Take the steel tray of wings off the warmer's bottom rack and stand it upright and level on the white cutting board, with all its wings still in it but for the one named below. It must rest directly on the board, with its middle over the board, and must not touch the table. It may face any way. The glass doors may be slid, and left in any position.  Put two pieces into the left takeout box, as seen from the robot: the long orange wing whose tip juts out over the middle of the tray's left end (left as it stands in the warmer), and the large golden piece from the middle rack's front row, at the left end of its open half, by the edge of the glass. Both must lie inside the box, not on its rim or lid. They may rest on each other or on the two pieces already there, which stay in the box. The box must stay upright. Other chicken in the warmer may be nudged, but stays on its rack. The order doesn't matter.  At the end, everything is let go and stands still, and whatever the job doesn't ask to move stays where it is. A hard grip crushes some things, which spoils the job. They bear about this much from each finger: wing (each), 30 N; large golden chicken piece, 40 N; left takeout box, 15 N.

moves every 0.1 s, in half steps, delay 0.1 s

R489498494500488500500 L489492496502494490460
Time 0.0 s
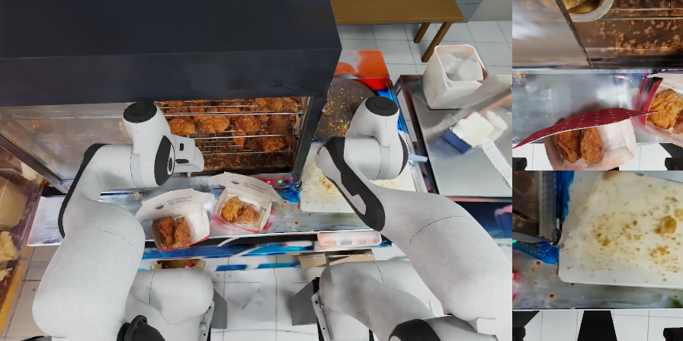C563 R568702355499600498600501503079e574615240 L440701350499600500600501504078e446615235

R478498488500474500500 L475486491502490480460
R450494473498444500500 L448470482503478460460
R429492456496418499500 L428456473504472442460
R406488444498396498500 L408446471509464430482
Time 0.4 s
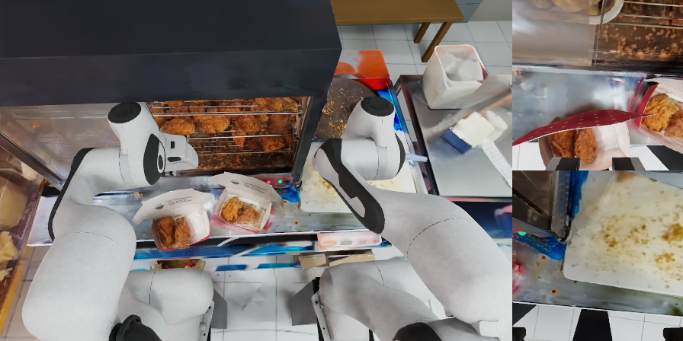C563 R564701354500600497598501518078e575616240 L436699349510600501599490511009e445616234

R395486440501384494500 L398440471511462427500
R387478449510380490500 L392440480515458428500
R384472458519380487500 L390442490517456430500
R379464474530384483500 L386444504520454433500
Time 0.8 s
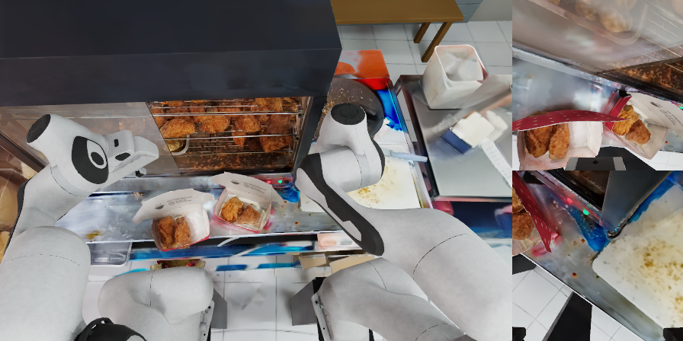C563 R547699347502600500573498568078e583618236 L420691346543589514584455530000e441618230

R374460487538388482500 L380448513522452435500
R372458501548392482500 L372456521523452441500
R370458511552394483500 L365460526524450447500
R375464514554394481500 L362464530526450456500
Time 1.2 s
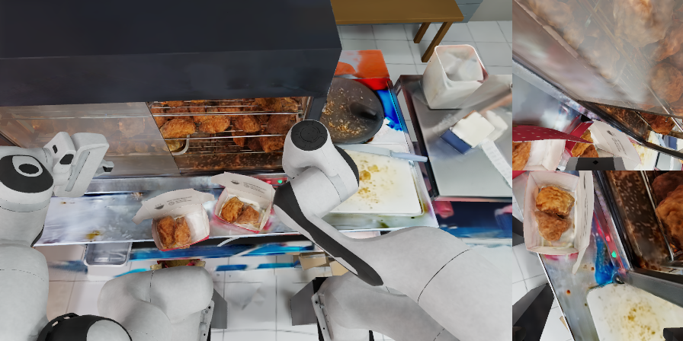C563 R527691345504597522526478594078e590620235 L401683347561568541554427542000e437618231

R379472515552396481500 L362468534529450463500
R386484514551396479500 L361472540532450471500
R388492514549396476500 L358476543533448477500
R392500515549396474500 L357480547533446486500
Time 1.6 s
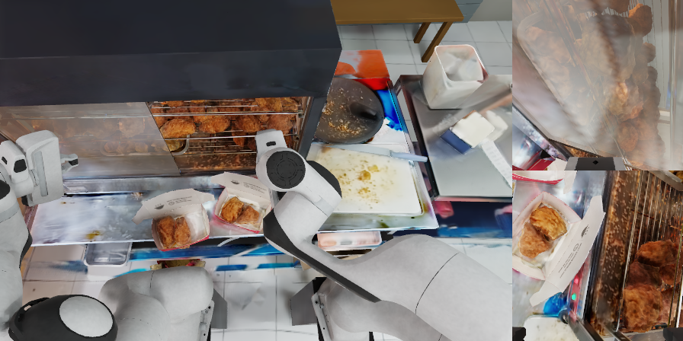C563 R509685347493587549474451583078e592620238 L381677350558546567525412539000e433616235

R392504513549398474500 L355482547532446490500
R395508509547398474500 L357484547532446494500
R395512507547398474500 L358486545531446496500
R399514510548398472500 L375490540527452499500
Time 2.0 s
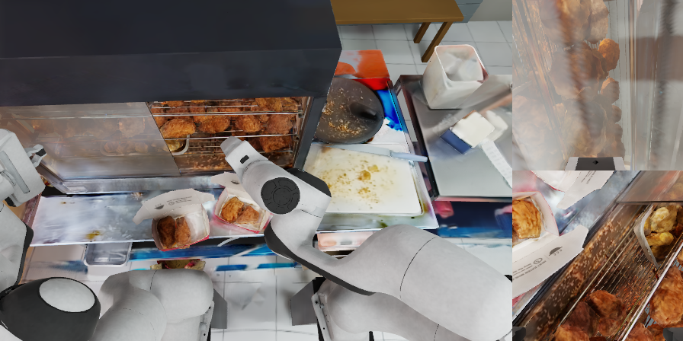C563 R493683348473573562434439544078e589616244 L359672356537528589508404527000e427615240

R404518515548398472500 L390492537522458500500
R403516519548398472500 L417496530516468501500
R400516522548398472500 L437498523510476502500
R398514526549400474500 L460500517506486503500
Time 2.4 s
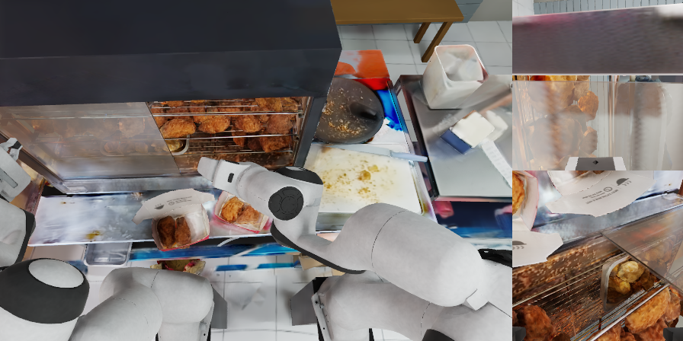C563 R480684347449562559418444488078e579612252 L344670359518515597501401515000e423614246

R397516530549402474500 L477502512501492504500
R405516540549408478500 L486504508
R412514547548414480500 L493504507
R434514563545432488500 L493506507
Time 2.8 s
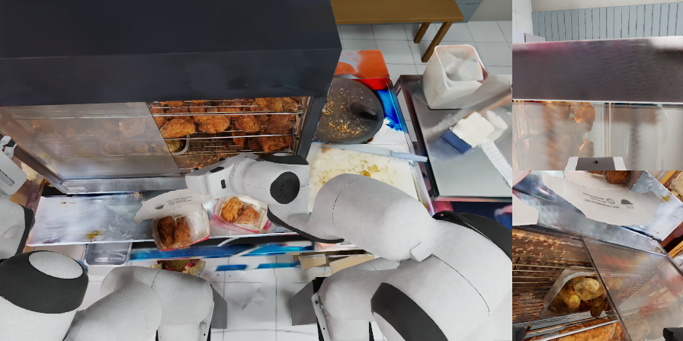C563 R468685350432557547428465440078e566609266 L341670360515514598501401514000e422614248

R451516577542446495500 L495506507
R469516572533462500500 L495504507
R478514563526474503500 L497502506
R483510540515484505500 L497502504
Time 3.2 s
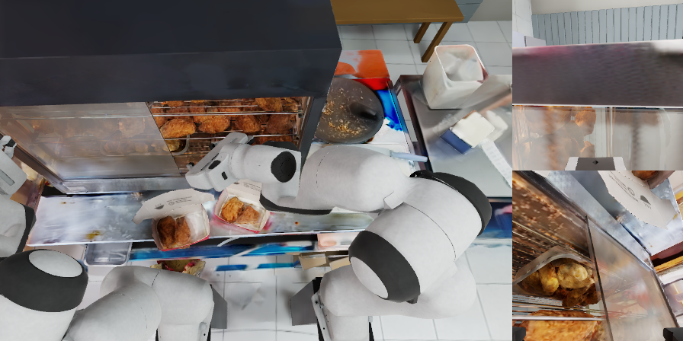C563 R463687359424552540445483418078e561610282 L340670361513514598502401514000e422614248

R484504521509488504500
R486502510506492503500
R489498506506494503500
R491498506504496503500
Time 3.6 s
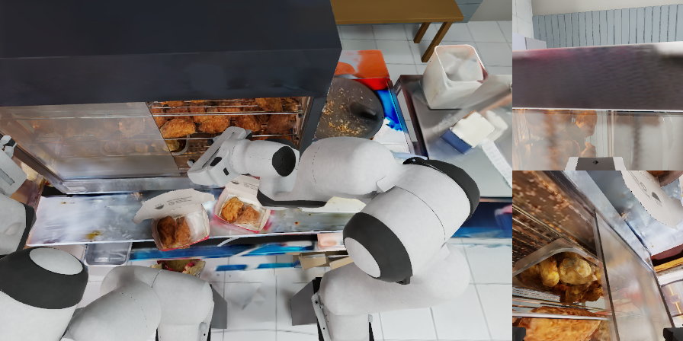C563 R462688362423550539449486415078e560611288 L340671361513515598502401515000e422614249

R493500507
R493502507
R495502505
R497502504
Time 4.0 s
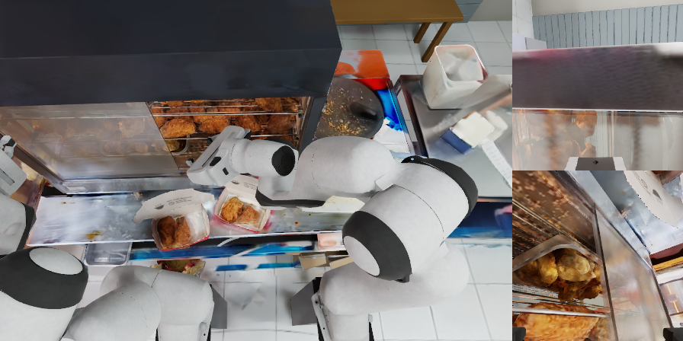C563 R461687363422549538450487415078e560611288 L340671361513515598502401515000e422614249

hold
hold
hold
hold
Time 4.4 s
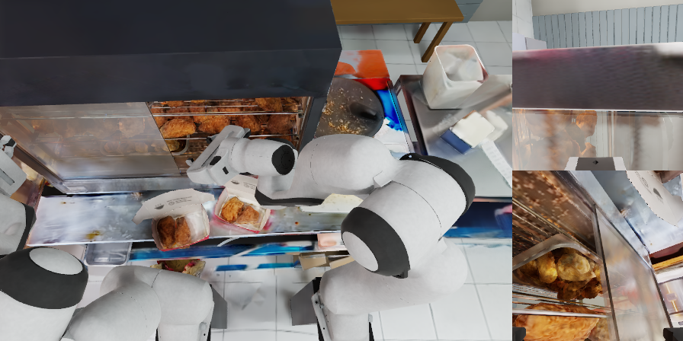C563 R461688363421549538450486414078e560611290 L340671361513515598502401515000e422614249

hold
R492502509502504500500
R486506520504508501500
R477512528506512501500
R470520531506514499500
R468526529505514497500
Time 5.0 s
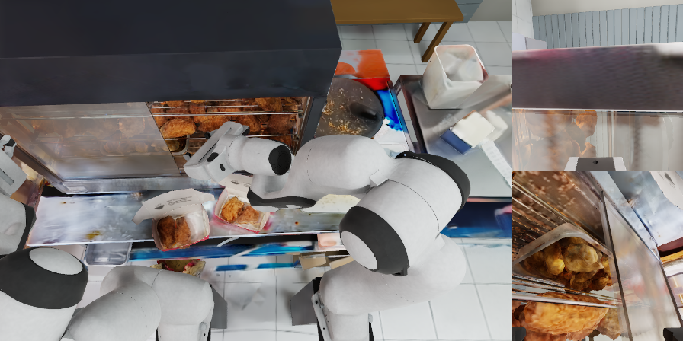C563 R459687368422545544446488417078e559612291 L340671361513515598502401515000e422614249

R469528527503512496500
R471526527503508496500
R472520531504506499500
R474516534
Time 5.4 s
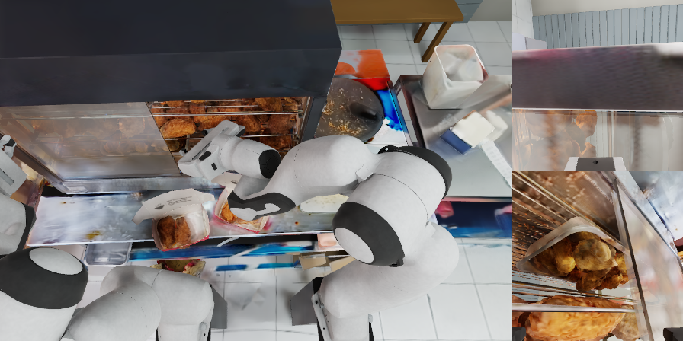C563 R456690372426544550440490420078e556613295 L340671361513515598502401515000e422614249

R475514536504502503500
R477512536
R481512537503500505500
R483512536
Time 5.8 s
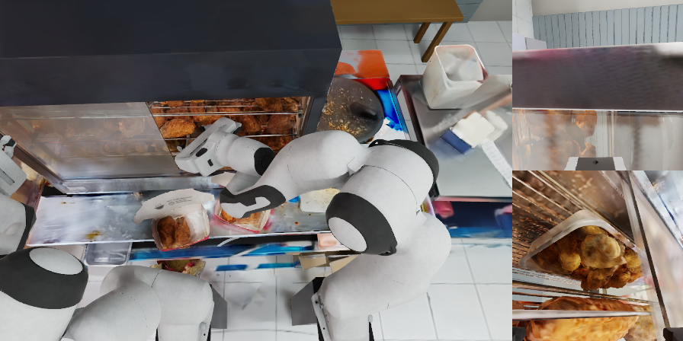C563 R453691377426543552439491421078e554615300 L340671361513515598502401515000e422614249

R485514538503500505500
R487514536
R489514537503498507500
R491514537503498507500e517526564
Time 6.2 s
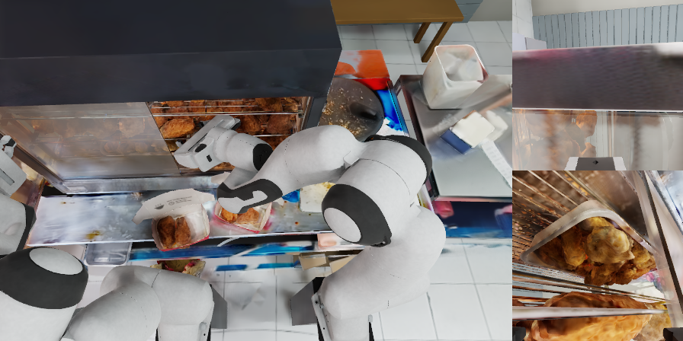C563 R452691381426541553439492421078e553617304 L340671361513515598502401514000e422614249

R493514537501498506500
R494514531501500506500
R495514530499500506500
R493514525499498506500
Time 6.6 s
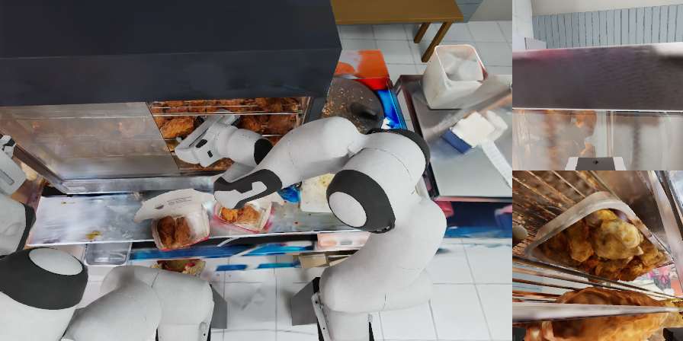C563 R452691385425539553440492420078e556619310 L340670361513514598502401514000e422614249

R494514523499498506500e521528553
R494514523e521528555
R493514525499498506500
R494514521
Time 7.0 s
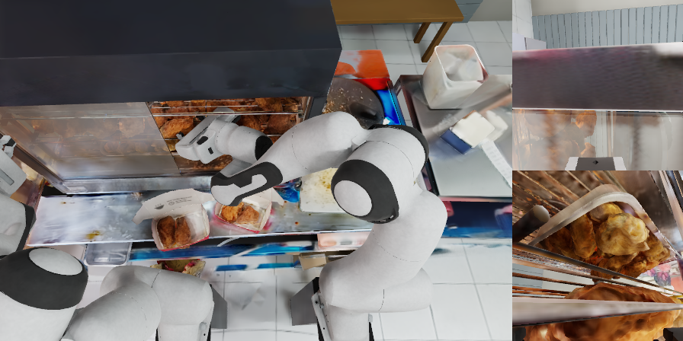C563 R452691387424538553440492420078e558621314 L340670361513514598502401514000e422614249

R495516515
R494516509
R495516505
R495516505
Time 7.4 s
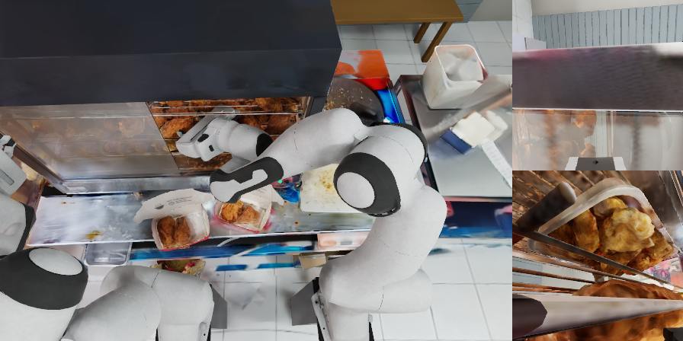C563 R451691389423536553441491420078e560623317 L340670361513514598502401514000e422614249

R495516503
R495516503
R495514503
R495514503
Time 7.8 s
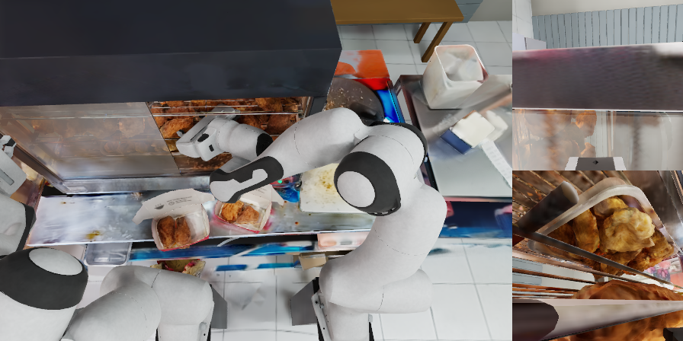C563 R451691389423536553441491420078e560623318 L340671361513514598502401514000e422614249

R489516504500496500500
R483516503500492502500
R477516502500490502500
R471516501498488502500
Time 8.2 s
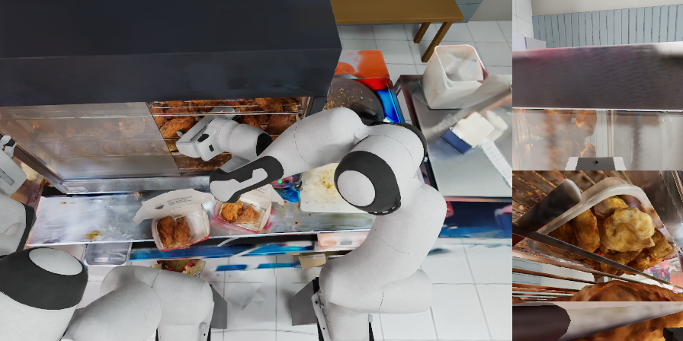C563 R451691390423536552441491420078e560623318 L340671361513515598502401514000e422614249

R473518501498488502500
R470518499498486502500
R466518498496486501500
R462518495496486501500
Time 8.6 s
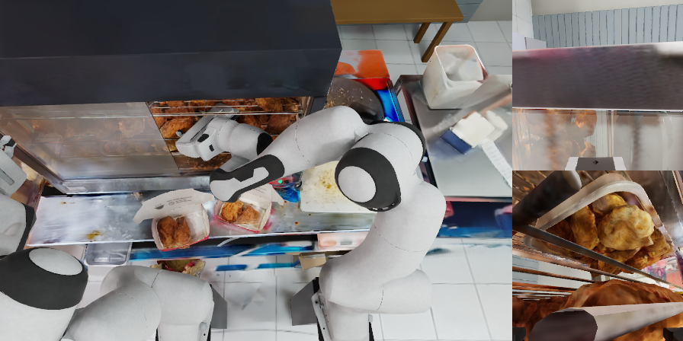C563 R450691390421535551443492418078e561625320 L340671361513515598502401514000e422614249

R460518495496486499500
R465518494496486499500
R469518494496488499500
R472516495496490497500e493514515
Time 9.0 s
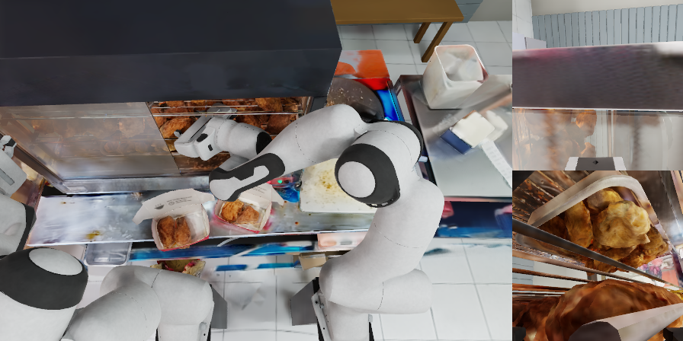C563 R448691390420533549445491417078e561626322 L340671361513514598502401514000e422614249

R477516494497490495500e492510511
R477516492497490495500
R479516492497492495500
R483514493494494497500
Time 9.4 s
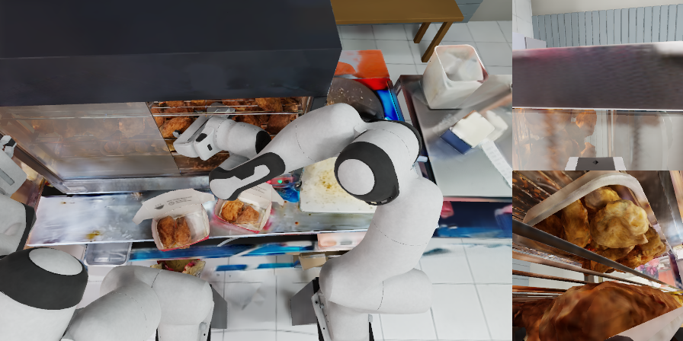C563 R447692390419534547447491415078e561627324 L340671361513514598502401514000e422614249

R487510494
R489510494
R493508495
R494506497
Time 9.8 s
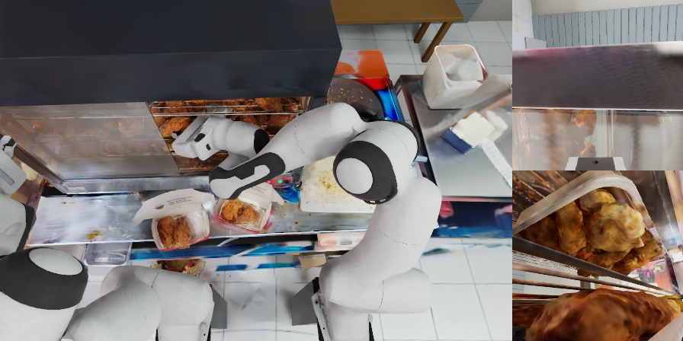C563 R446693390418535545449491415078e561628324 L340671361513514598502401514000e422614249

R496504497
hold
hold
hold
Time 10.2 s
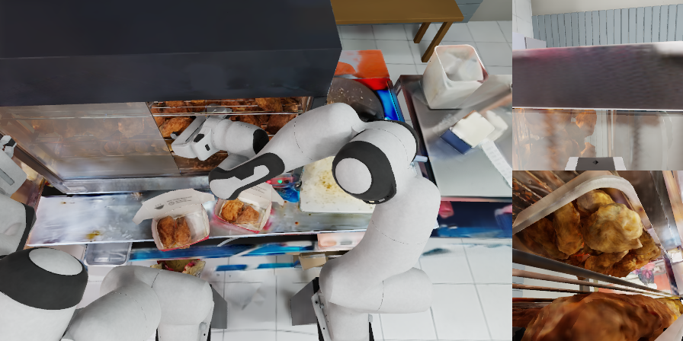C563 R445693389418535545449490415078e561628324 L340671361513514598502401514000e422614249

hold
R500502498500500500495
R500502498500500500495
R502502500500500500494
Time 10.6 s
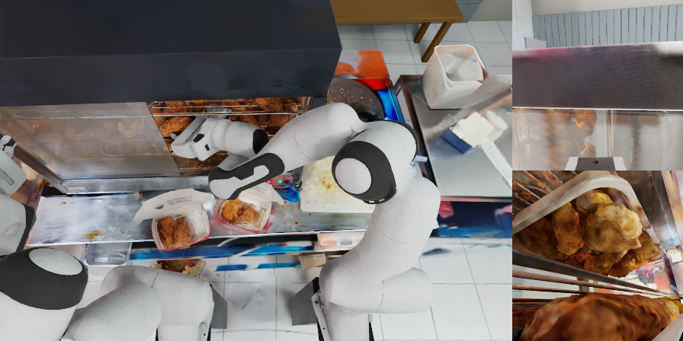C563 R445693389418535545449490415073e561628324 L340671361513514598502401514000e422614249

R504502501500500500494
R504502501502500500495
R504502501502500500494
R504502501502502500494
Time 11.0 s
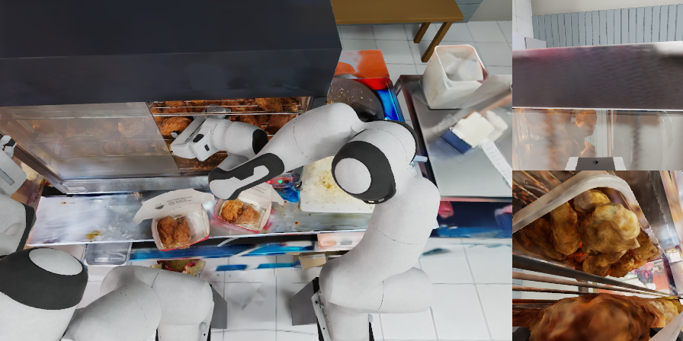C563 R445693389418535544449490414063e560628324 L340671361513514598502401514000e422614249

R504502501502502500495
R504500501502502500494
R504500501502502500494
R504500501502502500495
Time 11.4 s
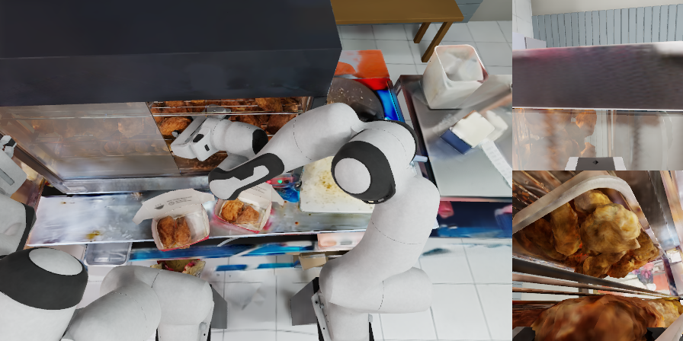C563 R445693389418535545449490414056e560628324 L340671361513514598502401514000e422614249

R504500501502502500494
R504500501502502500494
R504498501502502500495
R506500501502502500494
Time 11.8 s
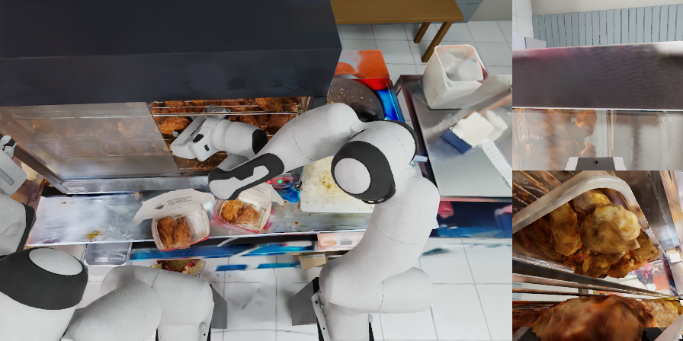C563 R445693389418535544449490414051e560628324 L340671361513514598502401514000e422614249

R506500501502502500495
R506500501502502500495
R506500501502502500507
R506498501
R506498501
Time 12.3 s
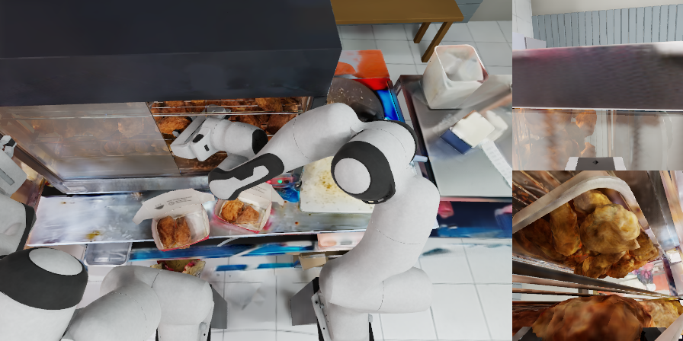C563 R445693389418535544449490414050e560628324 L340671361513514598502401514000e422614249

R506498501
R506498501
R506498501
R506498501
R506500501
R506500501
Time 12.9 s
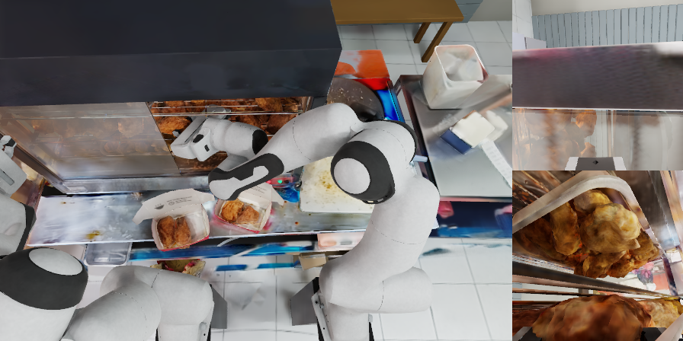C563 R445693389418535545449490414050e560628324 L340671361513514598502401514000e422614249

R504500501
hold
hold
hold
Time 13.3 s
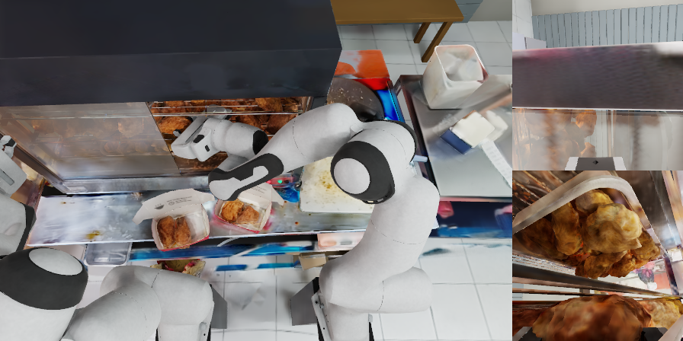C563 R445693389418535545449490415050e560628324 L340671361513514598502401514000e422614249

R507494497498504498500 L500500500500500500506
R514490492499510496500
R518486489497516495500
R521484486497518493500
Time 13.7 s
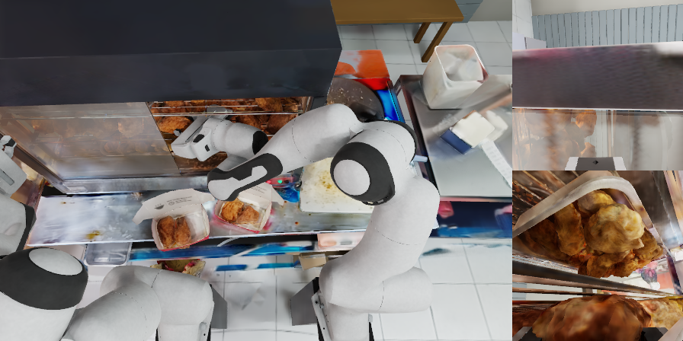C563 R446693389419535547446489416050e559627323 L340671361513514598502401514000e422614249

R524480482497520491500
R524478480497522491500
R522474480497524493506
R520470477499524496500
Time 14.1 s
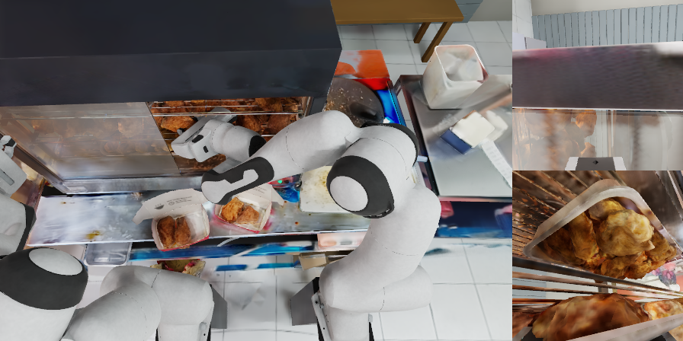C563 R449693389427539555436489424048e556623316 L340671361513514598502401514000e422614249

R518466477498522498500
R517466475500522498500
R515466474500518500506e479472425
R511466472500514500500
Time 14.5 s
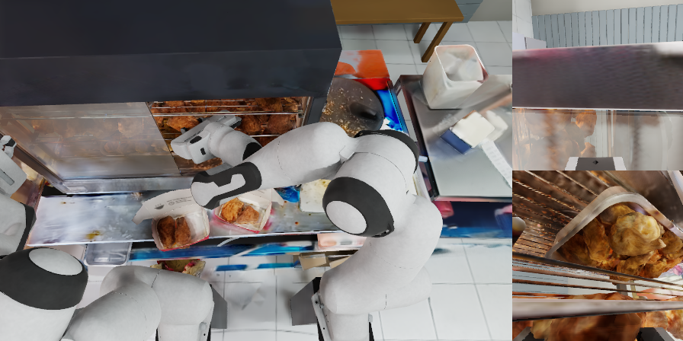C563 R453691388436542564427489433046e552619307 L340671361513514598502401514000e422614249

R512466470500510500500 L499498506
R512468468500508502500 L497498514
R513468464 L497498518
R511472459498500500500 L496500520
